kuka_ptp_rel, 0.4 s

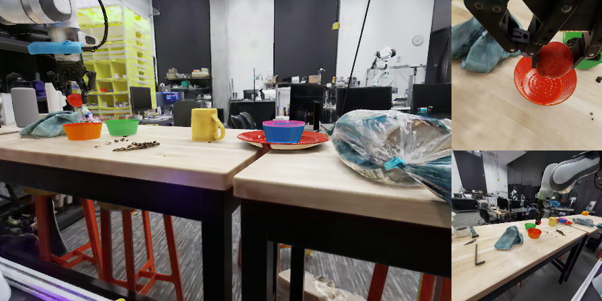R joints 2 -17 22 -128 8 120 -6, 450 224 127, 10 5 -99, 44 -90 0, 45. Camera -183 -552 144, 91 37 -21, 38 -93 -1

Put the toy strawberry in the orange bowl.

PTP_REL {A1 -0.53, A2 8.16, A3 -0.01, A4 -0.79, A5 4.42, A6 6.01, A7 -3.70}
GRIP(5.5)
